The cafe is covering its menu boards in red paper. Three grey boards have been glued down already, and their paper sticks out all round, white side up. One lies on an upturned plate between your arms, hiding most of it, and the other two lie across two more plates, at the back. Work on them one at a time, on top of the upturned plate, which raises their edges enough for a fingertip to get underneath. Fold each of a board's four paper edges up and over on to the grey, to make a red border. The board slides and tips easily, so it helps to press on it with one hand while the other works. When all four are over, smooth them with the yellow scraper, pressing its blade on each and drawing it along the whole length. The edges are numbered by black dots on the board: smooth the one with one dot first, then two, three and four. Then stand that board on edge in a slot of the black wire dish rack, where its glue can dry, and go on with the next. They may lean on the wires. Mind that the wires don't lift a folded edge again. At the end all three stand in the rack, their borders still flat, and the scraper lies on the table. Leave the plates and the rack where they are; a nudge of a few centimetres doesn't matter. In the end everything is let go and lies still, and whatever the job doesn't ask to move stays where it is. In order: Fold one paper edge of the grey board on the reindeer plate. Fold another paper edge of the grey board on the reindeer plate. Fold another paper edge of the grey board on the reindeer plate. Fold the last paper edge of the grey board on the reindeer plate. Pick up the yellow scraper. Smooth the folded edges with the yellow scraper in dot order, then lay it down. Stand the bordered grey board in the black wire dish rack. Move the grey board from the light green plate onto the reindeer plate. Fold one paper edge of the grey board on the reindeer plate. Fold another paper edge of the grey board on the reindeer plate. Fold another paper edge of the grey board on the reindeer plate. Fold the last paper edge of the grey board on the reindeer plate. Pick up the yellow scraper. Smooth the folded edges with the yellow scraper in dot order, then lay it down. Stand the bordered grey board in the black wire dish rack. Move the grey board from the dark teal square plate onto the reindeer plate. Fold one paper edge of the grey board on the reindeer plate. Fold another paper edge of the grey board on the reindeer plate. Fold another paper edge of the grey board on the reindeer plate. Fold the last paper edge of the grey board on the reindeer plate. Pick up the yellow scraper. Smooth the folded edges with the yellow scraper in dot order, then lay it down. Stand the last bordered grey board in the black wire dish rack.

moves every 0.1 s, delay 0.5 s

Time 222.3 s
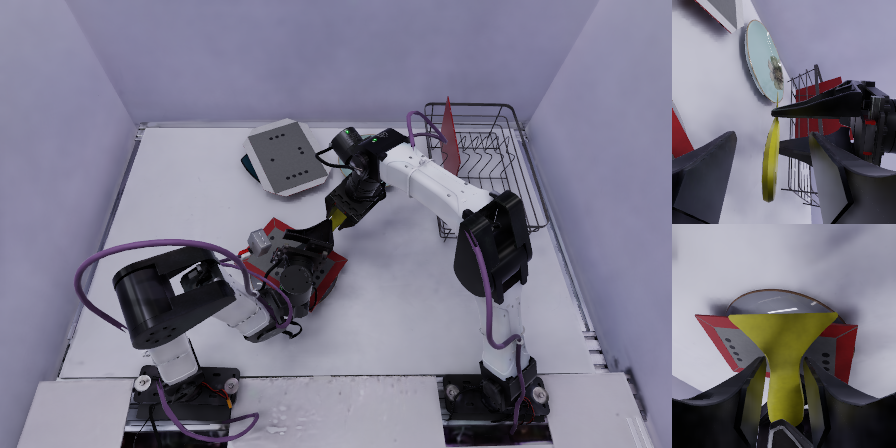C558 R505689373481597516573525437030 L495685367505507600537407505059

L500500500500500500483
L500500500500500500493
L500500500500500500494
L500500500500500500494
